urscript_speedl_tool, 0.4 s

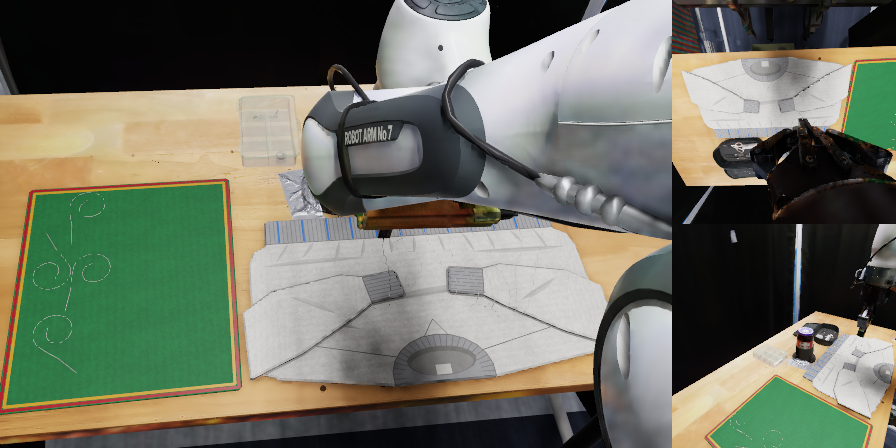R 110 674 479, -1 100 4, -100 0 -8, 0. Camera 856, 6 81 58, 100 -8 0

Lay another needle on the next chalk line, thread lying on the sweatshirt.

speedl(in_tool([-0.082, -0.026, 0.120, -0.01, -0.13, -0.03]), a=5)
rq_move(254)
